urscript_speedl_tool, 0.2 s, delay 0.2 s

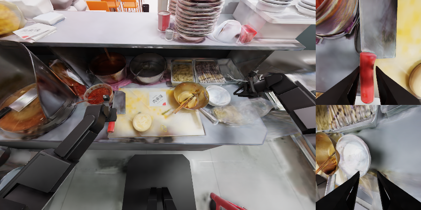R 493 485 366, -40 89 22, 91 41 2, 42. L -263 555 239, -3 97 25, 100 1 9, 38. Base. Camera 596, 1 86 51, 100 -1 0

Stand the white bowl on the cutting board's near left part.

speedl(in_tool([-0.014, 0.002, 0.017, 0.00, -0.04, 0.00]), a=5) # right
rq_move(148) # right
speedl(in_tool([0.035, 0.031, -0.067, -0.02, 0.10, 0.08]), a=5) # left
rq_move(255) # left
set_base([0.000, 0.000, 0.00])
